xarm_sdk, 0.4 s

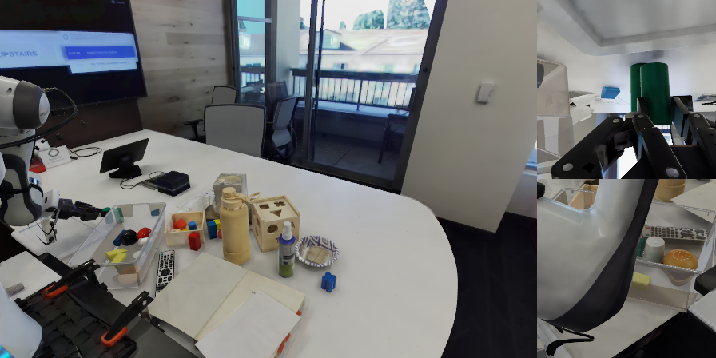R 463 495 62, 82 -24 -51, 29 96 1, 28. Camera -10 -539 653, 78 45 -44, 49 -87 -1
arm.set_servo_cartesian([462.6, 495.4, 61.7, 179.1, 59.1, 162.6])
arm.set_gripper_position(275)

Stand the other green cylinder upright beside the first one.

arm.set_servo_cartesian([461.1, 492.3, 62.7, 179.6, 59.0, 162.4])
arm.set_gripper_position(0)
